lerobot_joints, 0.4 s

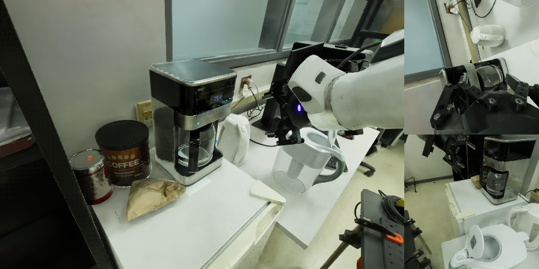R joints 14 -9 4 -143 -85 138 33, 551 55 424, 67 -49 -55, -44 34 -83, 88. Camera 436 523 645, 46 -70 -55, -81 -59 8
{"j1.pos": 14.1, "j2.pos": -9.1, "j3.pos": 3.5, "j4.pos": -143.3, "j5.pos": -85.2, "j6.pos": 137.7, "j7.pos": 33.4, "grip.pos": 100}

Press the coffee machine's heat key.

{"done": true}
